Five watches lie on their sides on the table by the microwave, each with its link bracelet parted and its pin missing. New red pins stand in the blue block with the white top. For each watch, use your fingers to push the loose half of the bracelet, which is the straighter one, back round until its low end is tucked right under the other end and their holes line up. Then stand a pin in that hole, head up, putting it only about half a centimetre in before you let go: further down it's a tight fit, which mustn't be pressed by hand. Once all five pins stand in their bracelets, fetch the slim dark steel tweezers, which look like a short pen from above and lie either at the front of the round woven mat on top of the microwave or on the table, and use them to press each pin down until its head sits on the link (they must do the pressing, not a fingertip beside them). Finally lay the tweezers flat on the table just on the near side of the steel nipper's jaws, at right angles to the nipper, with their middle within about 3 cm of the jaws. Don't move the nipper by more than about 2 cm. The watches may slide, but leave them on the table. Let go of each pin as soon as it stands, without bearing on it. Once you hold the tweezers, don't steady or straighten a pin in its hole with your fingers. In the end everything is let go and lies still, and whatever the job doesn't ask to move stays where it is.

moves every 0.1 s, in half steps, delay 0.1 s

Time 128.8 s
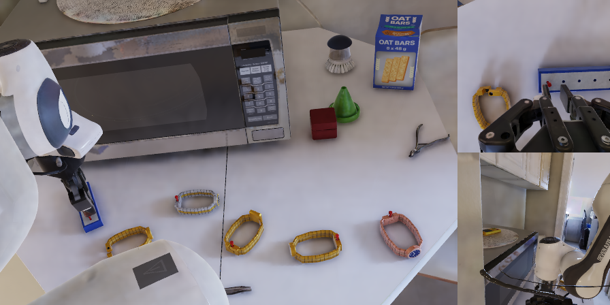C541 R410663405500600500462500593031e433512331

R569510376498502499540
R563522386500502500540
R552528405502502501537
R531514441502500501528
R514502468502500501518
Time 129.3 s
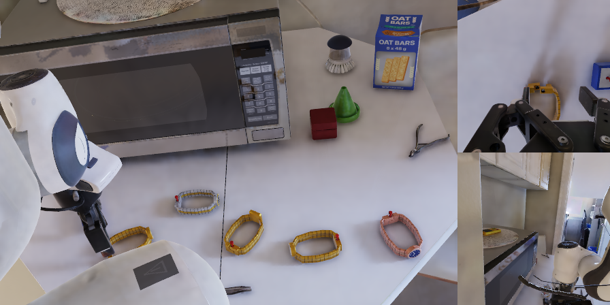C541 R420669387501600499463501593079e435509328

R503490488503500502509
R498486496
R498486496
R499488494
R502488494
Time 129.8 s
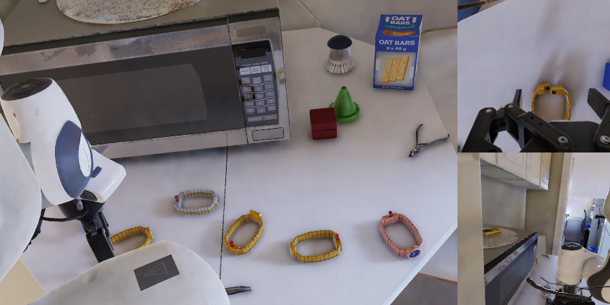C541 R420669386501600500463500593088e436509327

R502490494
R502494497
hold
hold
hold
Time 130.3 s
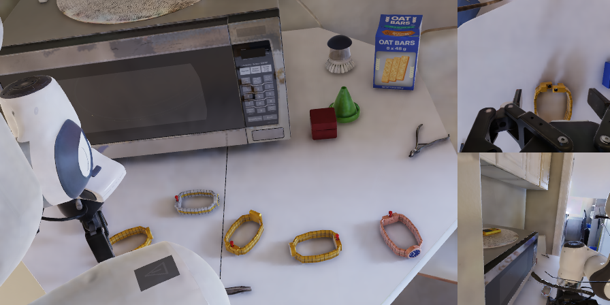C541 R420668386500600500463500593088e437508326

R499504502
R499504502
R499504502
R499504502
R499504502
R499504502
R499504502
R499508502
R498514503
R498518503
R499522504
R499522504
R500520507
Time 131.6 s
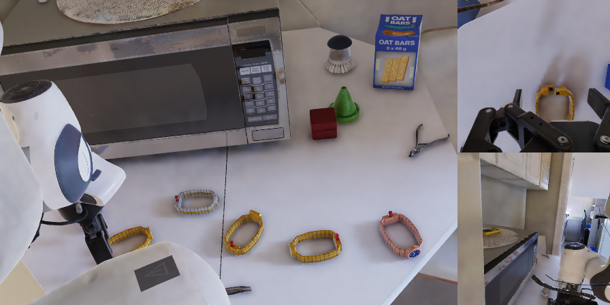C541 R420670385500600500463500593088e436509327

R499514509
R499510509
R499506509
R497504508
R497504508
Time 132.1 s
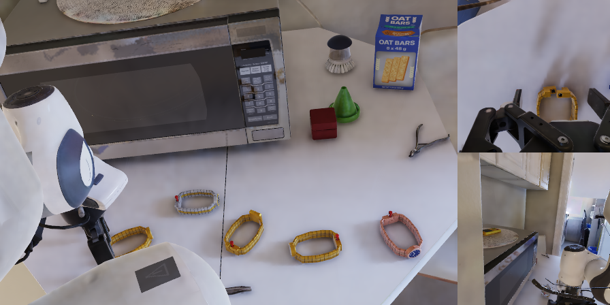C541 R420671385500600500463500593088e436510328

R497504508
R497504508
R498504506
hold
hold
hold
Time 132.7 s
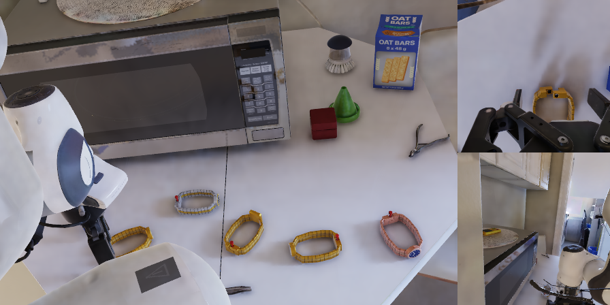C541 R420672386500600501463499593088e435510329

hold
hold
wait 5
R501498498498500499482
R501496498498500499482
R501498498498500499468
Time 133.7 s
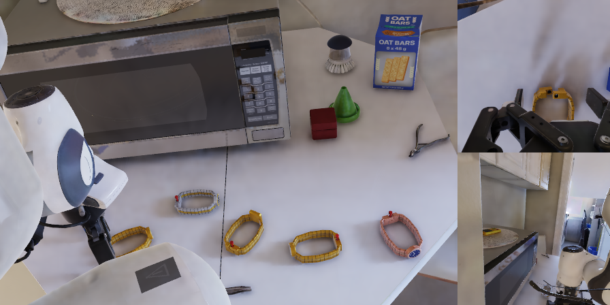C541 R420672386500600501463500593079e435510329

R501498498498500499479
R501498498498500499467
R501496498500500500473
R501496498500500500483
R501498498500500500491
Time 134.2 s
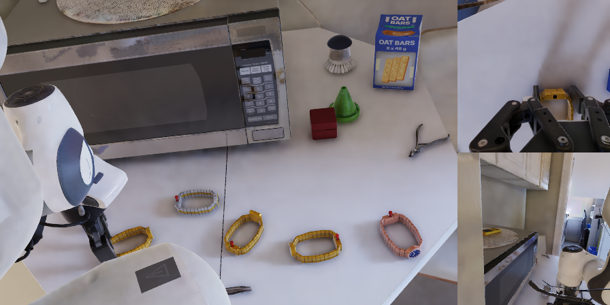C541 R420672386500600500463500593045e435510329

R501498498500500500515
R501498498500500500515
R501498498500500500515
R501498498500500500505
hold
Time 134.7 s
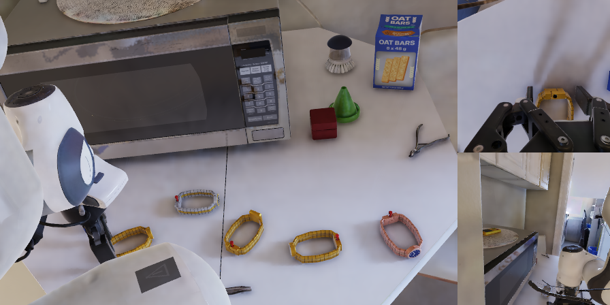C541 R420672386500600500463500593060e435510329

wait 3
R499486497
R501474498
R501458498
R499446497
R489440517500500500460
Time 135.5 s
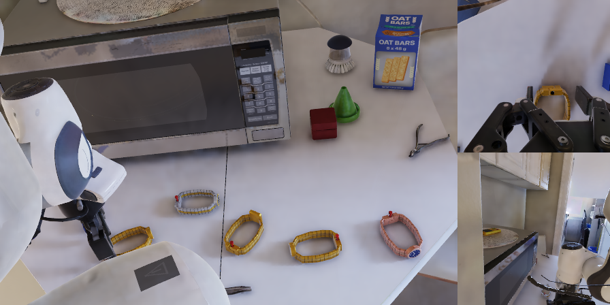C541 R420667387500600500463500593060e436508326

R477438535501500498460
R457458570501502498461
R442480601501502498471
R442508603501502498482
R452534595501502496492
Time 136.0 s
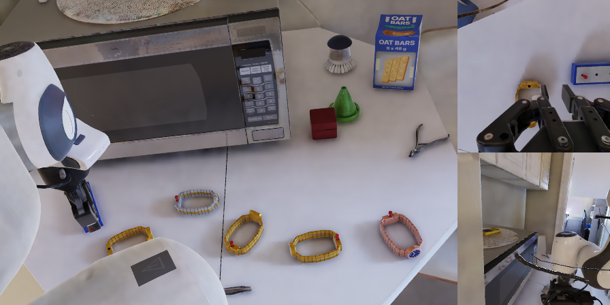C541 R414658395498600500462499593022e438506323

R470544564
R481546540
R487536523
R490526515
R491520511
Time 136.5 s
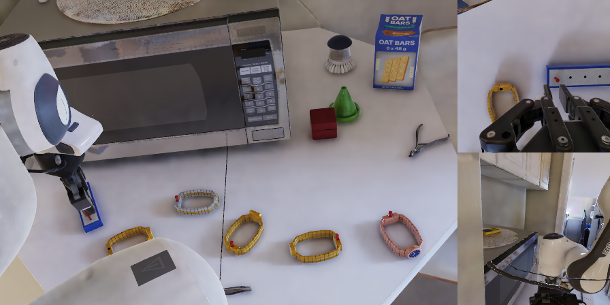C541 R410660404500600500462500592018e434510328

R492518509
R495516508
R498514506
R499508504
R502504504
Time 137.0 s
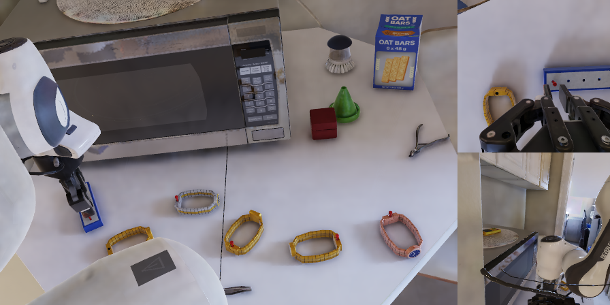C541 R409662405501600500463500593018e432512330

hold
R502496501
R503496499
R501496498
R501496498
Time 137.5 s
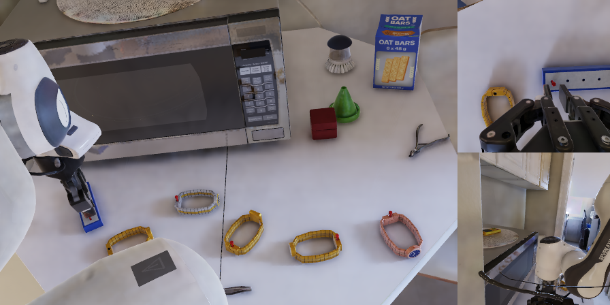C541 R409663405501600500463501593018e432512330

R499496497
R499496497
R499496497
R501496498
R499502502
R499510504
R499516504
R499520504
R499522504
R498526506
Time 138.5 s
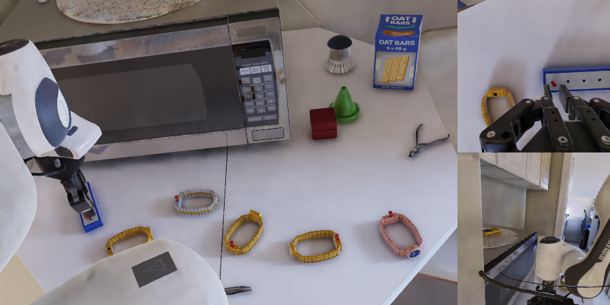C541 R409663405501600499463501593018e432513331

R500522507
R499520509
R499516509
R498514511
R498514511
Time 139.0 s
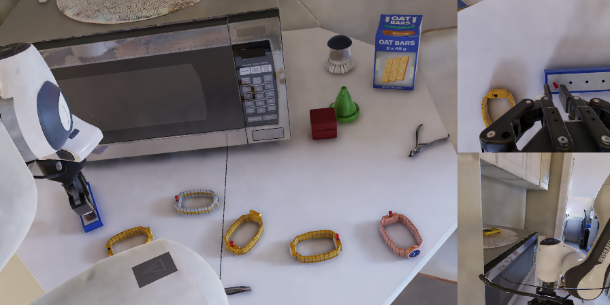C541 R409665404501600499463501593018e432513331

R498514511
R497514508
R498510506
R498506503
hold
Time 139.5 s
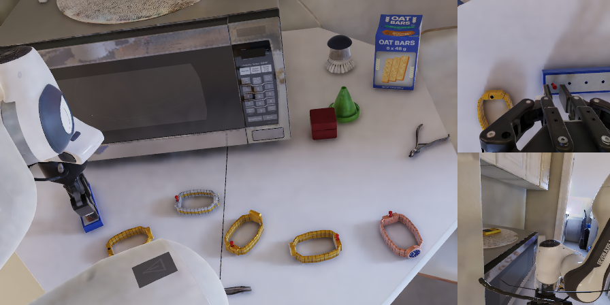C541 R409667406501600500463500593018e431514332

hold
hold
hold
hold
hold
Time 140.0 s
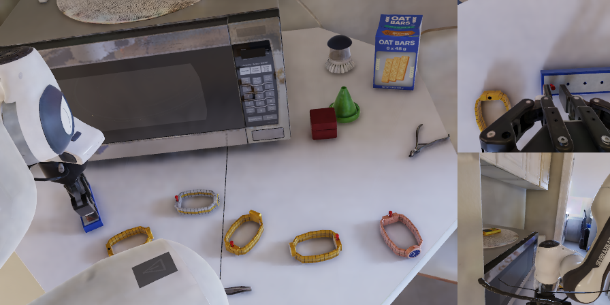C541 R409667406501600500463500593018e431515333

hold
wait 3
R499498497499500502482
R499498497499500502482
R501498498500500500485
R501498498500500500495
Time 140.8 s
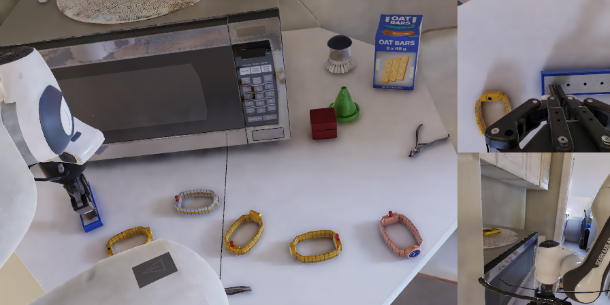C541 R409667406500600500463500593005e431515333

R501498498500500500495
R501498498500500500495
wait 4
R503496495
R504494491498500499495
R504490491
R504488491
R504486491
R504484491
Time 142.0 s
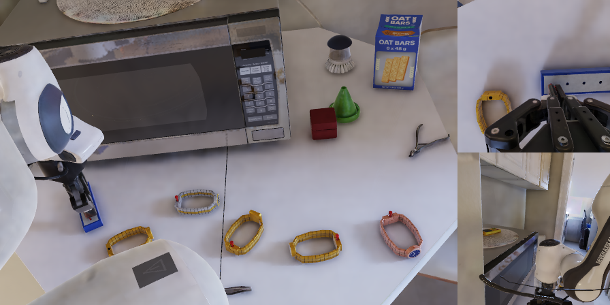C541 R409665406500600500463499593005e432514332

R504480491
R504476491
R521470468
R539466447
R563476414
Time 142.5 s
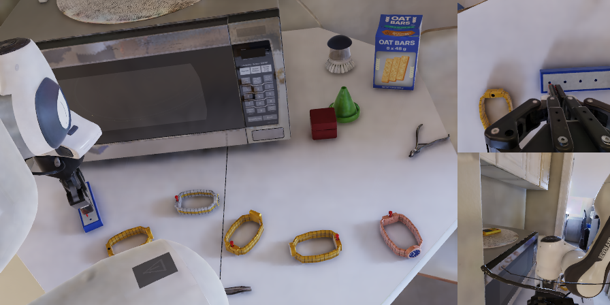C541 R409662404499600500463499593005e434511329

R577484393
R573496399
R561504413
R540504445
R523500472
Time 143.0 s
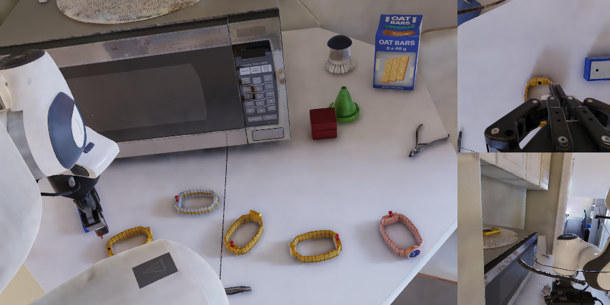C541 R420662388500600498464502593005e439505323

R513498492
R508496503
R506496506
R506498506
R507498504
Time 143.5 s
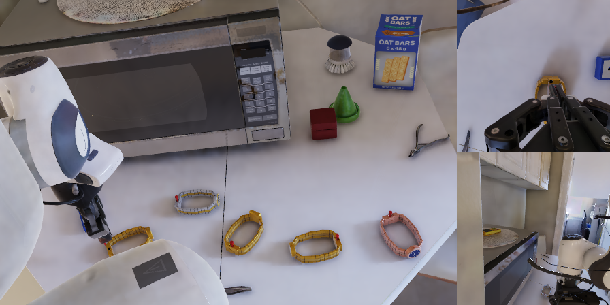C541 R421661386500600499463501593005e440504321

R505500503
hold
hold
hold
hold
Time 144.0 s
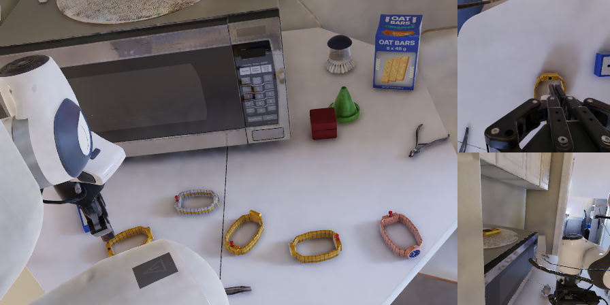C541 R422661387500600499463501593005e440504321

R496506499
R494512501
R494514501
R497518501
R497518501
R496520502
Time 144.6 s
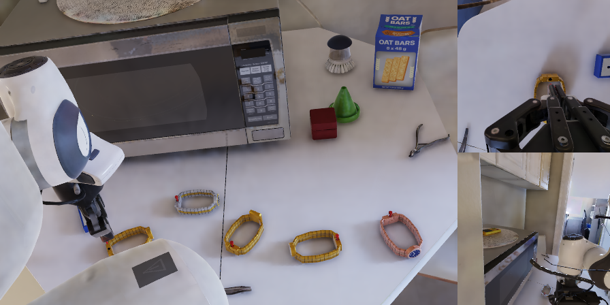C541 R422661387501600500462500593005e439504321

R496520502
R496518502
R495516504
R493516503
R493514503
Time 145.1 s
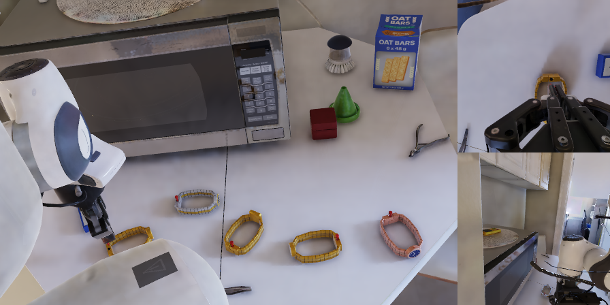C541 R422662387501600500462501593005e439505322

R495514504
R495510504
R496506507
R497502508
R500498507
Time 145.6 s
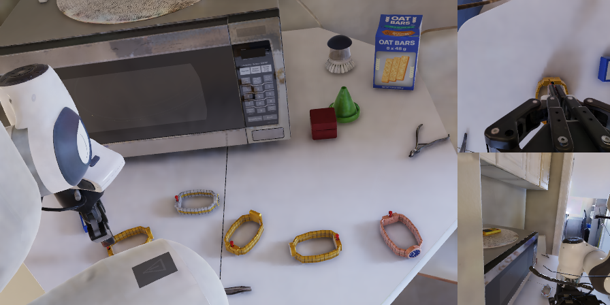C541 R421664387501600499463501593005e438506323

R502498504
hold
hold
R501498496
R501498496
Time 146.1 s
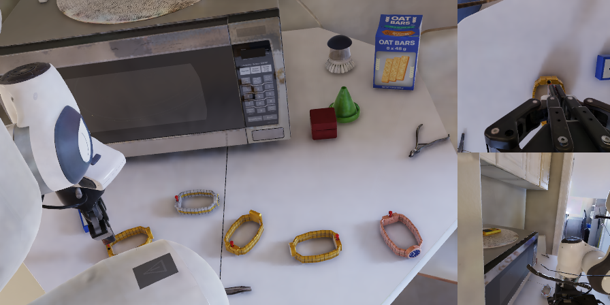C541 R421664388501600500463501593005e438506324

R501498496
R501498496
R501498496
R501498496
R501498496
R501500496
R501504496
R501506496
R501508496
R502510497
R501512498
R503510499
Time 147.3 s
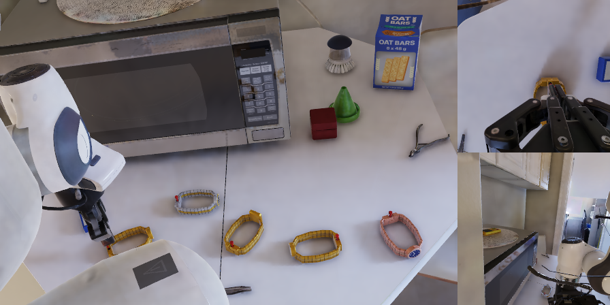C541 R421665387500600499463501593005e438506324

R502508501
R502506504
R502506504
R502506504
R501506503
R501506503
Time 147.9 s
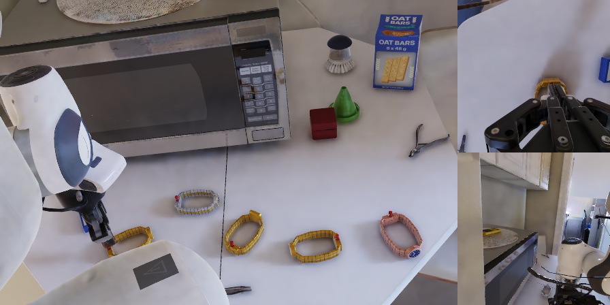C541 R421665386500600499463501593005e438506324

R499504504
R498502506
R498500506
R499500504
R499498504
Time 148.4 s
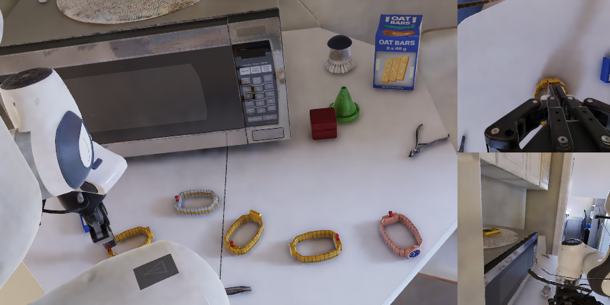C541 R422666387501600499463501593005e438507325

hold
hold
hold
hold
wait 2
R500500500502500501514
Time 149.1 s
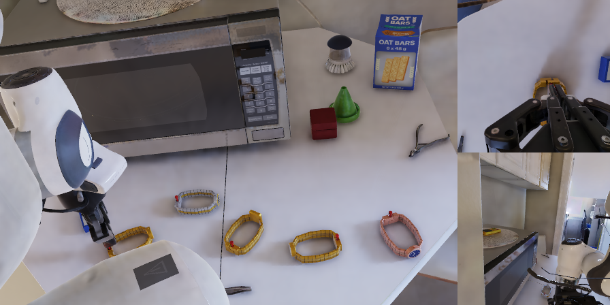C541 R422666387501600499463501593005e438507325

R500500500502500501513
R499500497502500501512
R501502496
R501502496
R501502496
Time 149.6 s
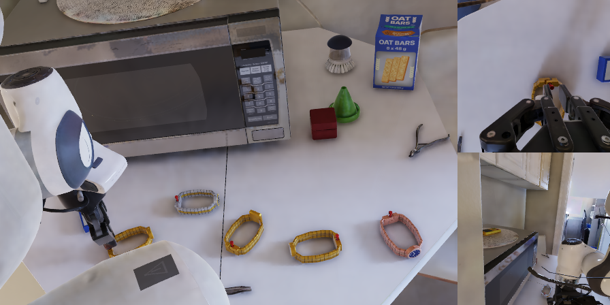C541 R421666388500600500463500593018e438507325

R501500496
R501500496
hold
hold
hold
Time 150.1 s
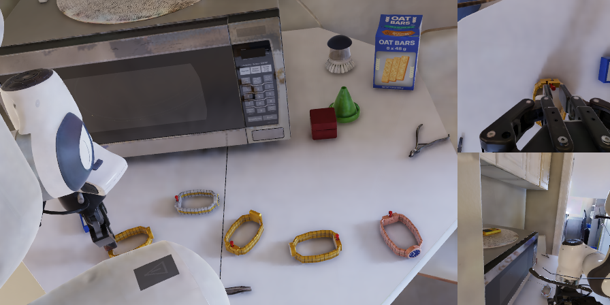C541 R421666387500600500463500593018e438507325

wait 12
R498498496500500500540
R495498492500500500540
R492502490500500500540
R492506487500500500537
R492510490500502500527
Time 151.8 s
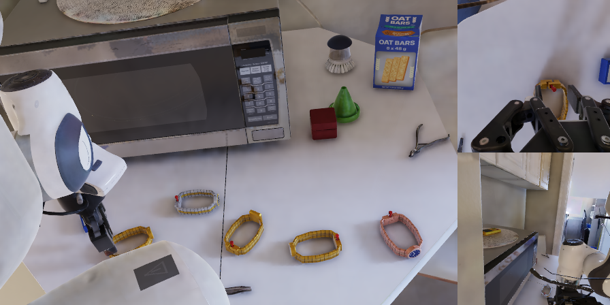C541 R421666386500600500463500593045e438507325

R495514492500502500518
R498518496500502500508
R501522498
R502526501
R503530502
